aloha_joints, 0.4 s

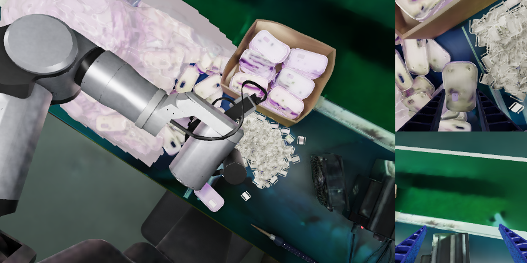R joints 1 -48 -13 -127 -50 60 -85, 442 -322 244, 80 20 -57, 26 -97 2, 103. L joints -71 45 -87 -112 57 84 19, 287 147 56, 13 19 -97, -35 -91 -22, 47. Camera 318 46 754, -10 17 -98, 57 -80 -19
[-1.232, 0.778, -1.519, -1.958, 0.994, 1.464, 0.338, 0.45, 0.014, -0.843, -0.229, -2.224, -0.870, 1.054, -1.480, 1.00]

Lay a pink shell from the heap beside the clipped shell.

[-1.078, 0.853, -1.459, -2.133, 0.930, 1.456, 0.026, 0.38, 0.014, -0.843, -0.229, -2.224, -0.870, 1.054, -1.480, 1.00]
